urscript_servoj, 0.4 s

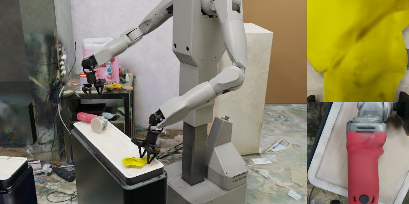R joints -28 -46 45 75 23 8 73, 563 -316 871, -5 26 -96, 93 36 5, 89. L joints 15 32 -44 -68 66 38 -25, 548 266 699, 33 -1 -94, -1 -100 0, 66. Torso joints -135. Base. Camera 1325 1559 1559, -51 -79 -34, -84 54 0
servoj([-0.4906, -0.8036, 0.7822, 1.3174, 0.3934, 0.1424, 1.2738]) # right
rq_move(3) # right
servoj([0.2670, 0.5660, -0.7724, -1.1887, 1.1459, 0.6673, -0.4406]) # left
rq_move(67) # left
set_torso([-0.135])
set_base([0.000, 0.000, 0.0000])

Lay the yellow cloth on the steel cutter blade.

rq_move(0) # right
rq_move(0) # left
